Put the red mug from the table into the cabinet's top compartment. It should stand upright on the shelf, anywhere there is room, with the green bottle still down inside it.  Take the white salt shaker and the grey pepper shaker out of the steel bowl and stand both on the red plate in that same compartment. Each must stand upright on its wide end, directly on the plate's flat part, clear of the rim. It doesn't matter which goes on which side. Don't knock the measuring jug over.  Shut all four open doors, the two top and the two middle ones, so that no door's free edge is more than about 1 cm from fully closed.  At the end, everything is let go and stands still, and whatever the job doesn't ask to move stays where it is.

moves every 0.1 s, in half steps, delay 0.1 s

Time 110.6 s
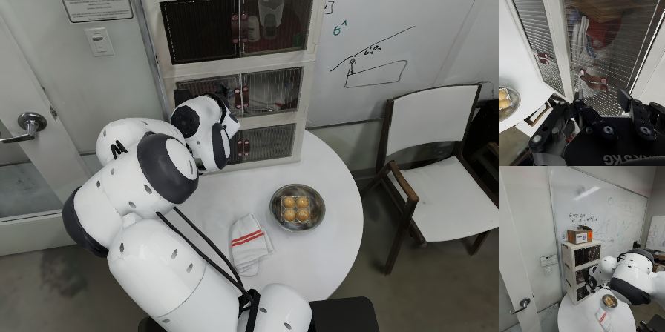C556 R486730459523563574494425566071e458635324

R533510419492500501517
R534510423492500501508
R532510427492502501500
R532510429492502501500
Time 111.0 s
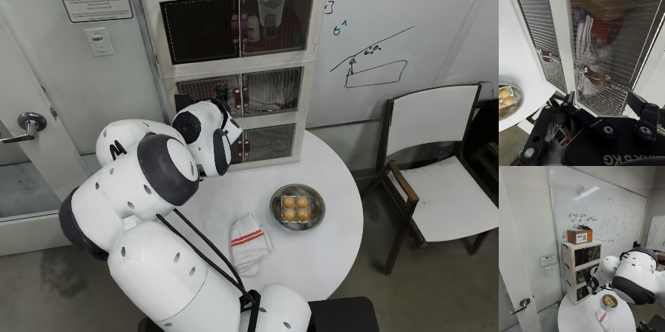C556 R487730455523563574494425566088e459633322

R530510429492500501500
R530510429492500501500
R531510435492500501500
R529508441492500501500
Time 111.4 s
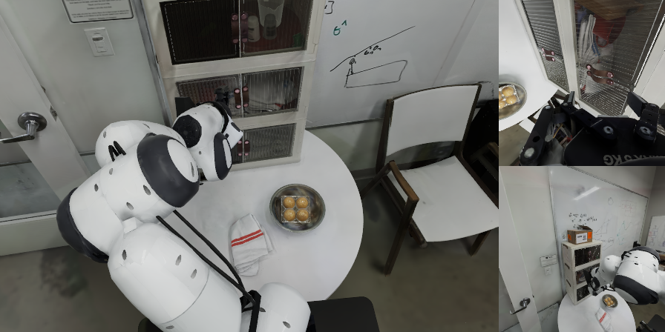C556 R488730452523564574494425566088e459631321

R528508445492500501500
R526510448494500501500
R526510450494500499500
R524512450494500499500
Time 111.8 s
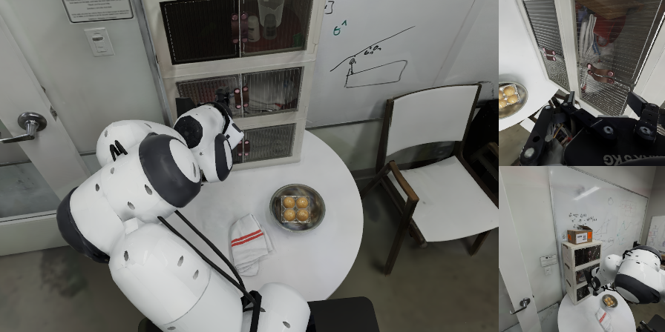C556 R489730451523563574494425566088e460630320

R520512454492500501500
R515512463492500501500
R510508473
R505506486
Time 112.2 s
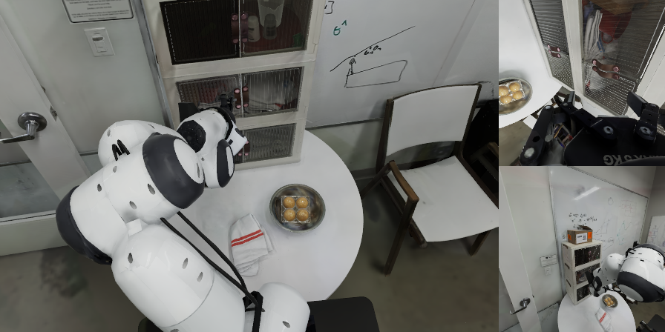C556 R491731446523566572495427568088e461628319

R501504494
R502504502
R502504506
R502504506
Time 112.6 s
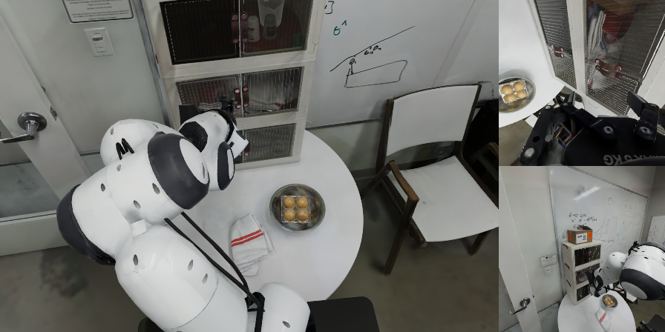C556 R491731445523566571495428569088e462626318

R503502508
R503502508
R503502508
R503502508
R503502508
R503502508
R501502506
R501502506
R498502504
hold
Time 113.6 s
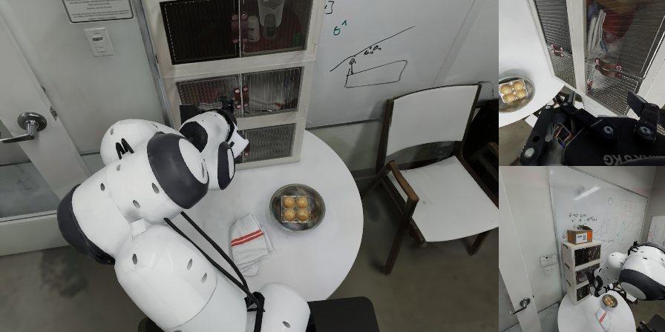C556 R491731446523566571494428569088e462627319

hold
hold
hold
hold
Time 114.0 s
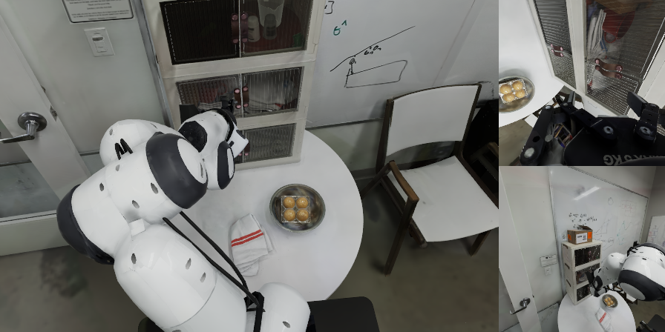C556 R491731446523566571494428569088e462627319

hold
hold
hold
hold
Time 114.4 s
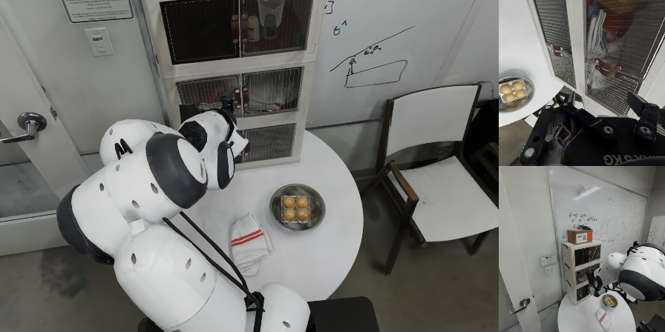C556 R491731446523566571494428569088e462627319

hold
hold
hold
hold
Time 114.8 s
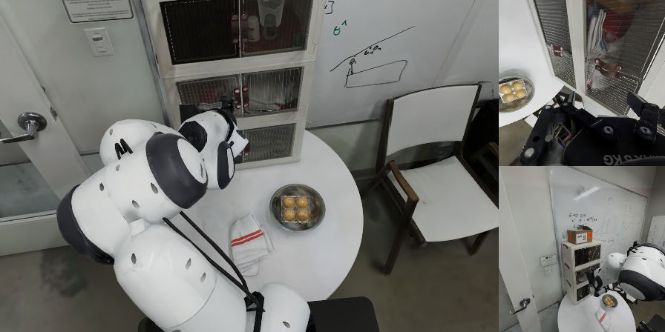C556 R491731446523566571494428569088e462627319

hold
hold
hold
hold
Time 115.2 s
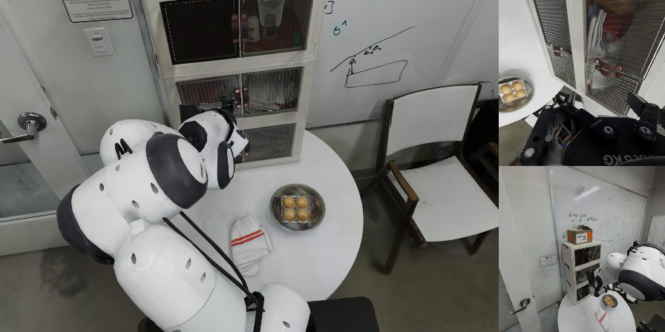C556 R491731446523566571494428569088e462627319

done
